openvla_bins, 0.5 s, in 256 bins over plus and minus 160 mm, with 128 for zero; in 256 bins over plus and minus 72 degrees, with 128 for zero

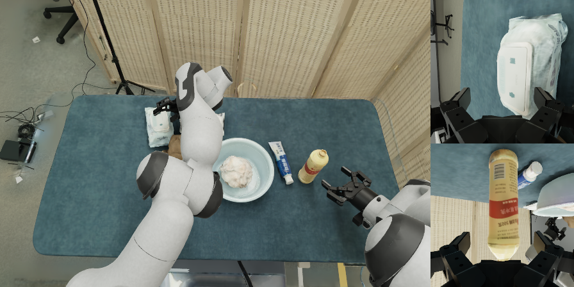R 409 112 1029, -50 -52 69, -85 47 -26, 85. L -210 -109 1207, -77 41 49, 61 22 76, 85. Camera 1122, 1 -47 -88

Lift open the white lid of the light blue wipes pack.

128 128 128 128 128 128 255 119 131 129 128 128 128 255
